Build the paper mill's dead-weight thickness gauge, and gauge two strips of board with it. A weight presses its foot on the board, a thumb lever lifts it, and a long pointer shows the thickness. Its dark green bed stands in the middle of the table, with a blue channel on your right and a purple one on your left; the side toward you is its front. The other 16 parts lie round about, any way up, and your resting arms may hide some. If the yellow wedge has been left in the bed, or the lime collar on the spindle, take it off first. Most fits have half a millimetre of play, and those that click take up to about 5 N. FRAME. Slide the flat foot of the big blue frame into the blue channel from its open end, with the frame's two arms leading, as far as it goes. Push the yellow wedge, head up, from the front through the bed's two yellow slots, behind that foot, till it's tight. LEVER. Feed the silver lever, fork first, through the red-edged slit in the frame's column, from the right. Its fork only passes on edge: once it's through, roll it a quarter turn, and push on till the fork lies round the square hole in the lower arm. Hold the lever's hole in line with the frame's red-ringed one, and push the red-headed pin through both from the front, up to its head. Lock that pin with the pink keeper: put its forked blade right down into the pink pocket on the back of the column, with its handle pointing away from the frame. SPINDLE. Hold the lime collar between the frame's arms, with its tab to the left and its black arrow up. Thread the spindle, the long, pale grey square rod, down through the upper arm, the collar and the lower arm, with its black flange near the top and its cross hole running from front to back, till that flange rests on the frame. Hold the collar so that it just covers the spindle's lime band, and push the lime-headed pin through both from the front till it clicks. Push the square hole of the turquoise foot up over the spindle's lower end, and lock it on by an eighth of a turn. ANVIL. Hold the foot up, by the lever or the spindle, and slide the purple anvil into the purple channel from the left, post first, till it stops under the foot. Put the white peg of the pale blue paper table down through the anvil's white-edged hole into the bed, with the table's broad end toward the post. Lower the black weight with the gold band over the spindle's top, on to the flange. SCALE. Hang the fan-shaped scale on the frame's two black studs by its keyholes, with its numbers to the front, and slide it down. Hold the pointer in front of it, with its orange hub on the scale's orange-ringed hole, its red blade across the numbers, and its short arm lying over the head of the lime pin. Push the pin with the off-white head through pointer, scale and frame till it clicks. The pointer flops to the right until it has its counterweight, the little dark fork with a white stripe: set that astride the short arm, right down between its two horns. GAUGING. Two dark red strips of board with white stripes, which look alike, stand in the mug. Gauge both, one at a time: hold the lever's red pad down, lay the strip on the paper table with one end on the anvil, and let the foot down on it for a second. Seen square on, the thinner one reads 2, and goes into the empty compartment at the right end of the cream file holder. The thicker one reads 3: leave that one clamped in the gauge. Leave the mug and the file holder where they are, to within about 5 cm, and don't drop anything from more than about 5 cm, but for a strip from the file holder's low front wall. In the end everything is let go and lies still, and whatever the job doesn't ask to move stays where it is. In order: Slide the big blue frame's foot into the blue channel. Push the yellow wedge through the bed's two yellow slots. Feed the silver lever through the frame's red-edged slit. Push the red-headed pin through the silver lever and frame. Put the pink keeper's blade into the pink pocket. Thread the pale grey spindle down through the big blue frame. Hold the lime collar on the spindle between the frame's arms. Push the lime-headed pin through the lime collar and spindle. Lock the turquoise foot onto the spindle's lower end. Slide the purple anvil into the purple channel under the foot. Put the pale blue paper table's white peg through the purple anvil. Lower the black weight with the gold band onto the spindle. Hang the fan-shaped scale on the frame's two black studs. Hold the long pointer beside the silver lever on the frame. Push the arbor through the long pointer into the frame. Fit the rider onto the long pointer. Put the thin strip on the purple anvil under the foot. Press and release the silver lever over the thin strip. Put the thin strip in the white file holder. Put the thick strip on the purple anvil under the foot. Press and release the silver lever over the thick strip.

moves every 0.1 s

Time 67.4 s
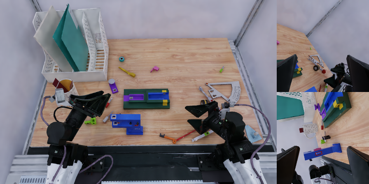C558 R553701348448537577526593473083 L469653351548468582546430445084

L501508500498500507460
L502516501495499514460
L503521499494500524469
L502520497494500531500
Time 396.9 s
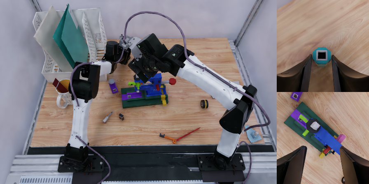C558 R508668384462572558564475573057 L486723458546541579583512445030

R497503498486467499500 L520481482497524505490
R497504498487467502500 L518481478498524505490
R496504498488467504500 L516480476498525504490
R495504499490467508500 L513480470499526502490
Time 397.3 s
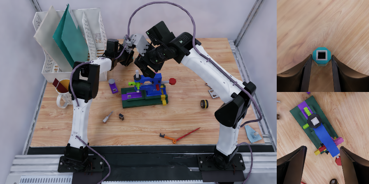C558 R510667386449577539543484589057 L491724452559548565569512429030

R495504499492467511500 L511477465500527500490
R496506499493467514500 L508475456501528498490
R495506500495467518500 L507472447502529496490
R495510501497469520500 L504475434501530494490
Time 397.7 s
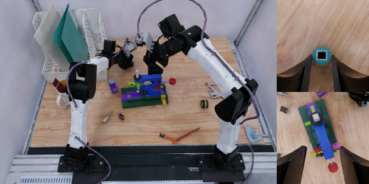C558 R513668389434572520521492597057 L492723441572549549551510414030

R496515501497470522500 L502480425500530492490
R497520502499473523500 L499483420500530489490
R497517505502476525500 L497483418500529486490
R496521506503482522500 L496480419500528483490
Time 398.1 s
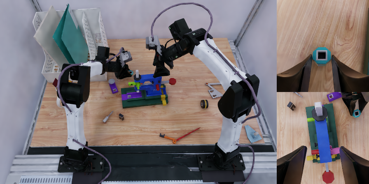C558 R516677391422562503503499600057 L491722420585544528529505404030

R496522505504486519500 L496477420501526481490
R492518503504490515500 L496474421501524479490
R490513501503493512500 L496474421501521478490
R485505498502494509500 L497473429500517480490
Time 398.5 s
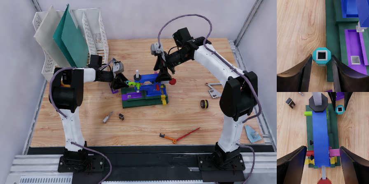C558 R518687392417555498497500600057 L489718399594531512512503401030

R482501496501495507500 L497474436500513482490
R484497496501496506500 L500477450500509486490
R485496494500496506500 L501482458500507489490
R488496494499496505500 L504489470499505492490
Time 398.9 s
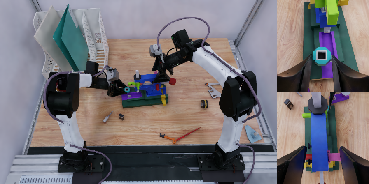C558 R516688392416554498496497600057 L488714388597522506505504400030

R490494495499497505500 L505496479499504493490
R490493494498497505500 L507500483498503494490
R490493494498497505500 L508501485498503495490
R491494494498497505500 L509502485496503495490
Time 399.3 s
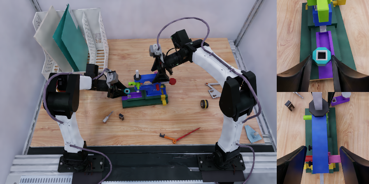C558 R515687392415552497495498600057 L488715387598521506505507400030

R494496496499498503500 L509503485495503495490
R497497498 L508505484494503496490
L508506482493504496490
L507505482493504496490
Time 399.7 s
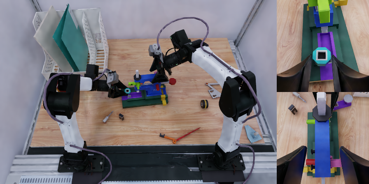C558 R513686391414550495493499600057 L489716387598520507505508400030

L506505482492503496490
L506504482492503496490
L506504482492503496490
L506503482493504496490
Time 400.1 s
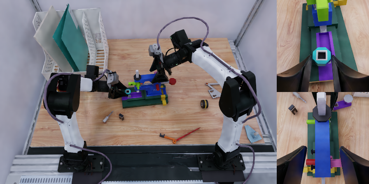C558 R513686391414550495493499600057 L489716386598519506505507400030

L505502484493504497490
L503501489495503498490
L501501493496501499490
L500501497
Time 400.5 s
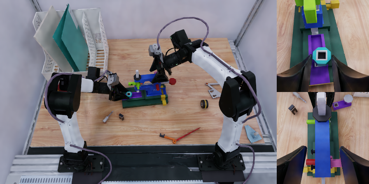C558 R513686391414550495493499600057 L490716383599517503503501400030

hold
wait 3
R495502502
R490504503500501500500
R487506503
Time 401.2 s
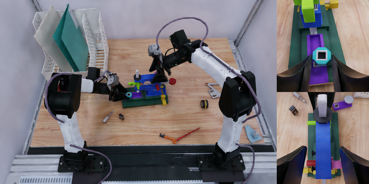C558 R512686390414550495493499600057 L490716382599517503502501400030

R486508503
R491510504
R493512504
R494515503
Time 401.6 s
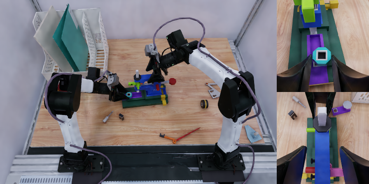C558 R509685390413549496493497600057 L490716382599517503502501400030

R494517502
R494518500
R494518500
R496517501
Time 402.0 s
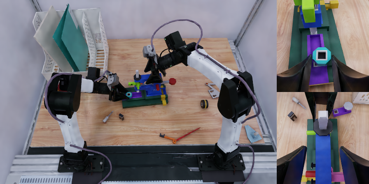C558 R507687390413549495493497600058 L490716383599517503503501400030

R498515502
R500513503
R501513503
R501513502
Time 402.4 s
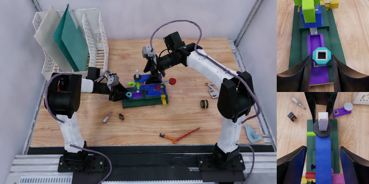C558 R506687390413549496493497600058 L490716383599517503503501400030

R501513502
R501513502
R500510502
R500508502
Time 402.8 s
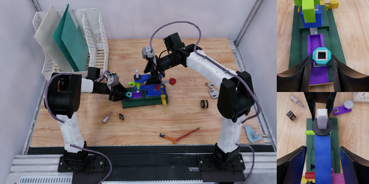C558 R506689390413550496494497600058 L490716383599517503503501400030

R500507501
R500504500
hold
hold
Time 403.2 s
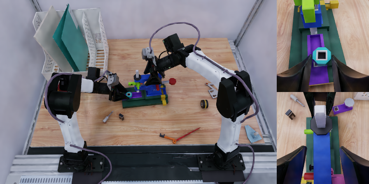C558 R506690390414550496494498600058 L490716383599517503503501400030

hold
R500499500500499500460
R500499500500499500460
R500499500500499500460
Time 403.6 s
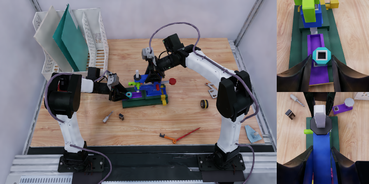C558 R506691390414550496494498600026 L490717383599517503503501400030

R500498500500499500475
R500498500500499500475
R500499500500499500475
hold
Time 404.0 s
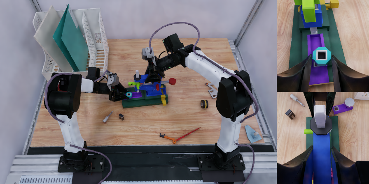C558 R506691390414551496494499600026 L490717383599517503503501400030

hold
hold
hold
hold
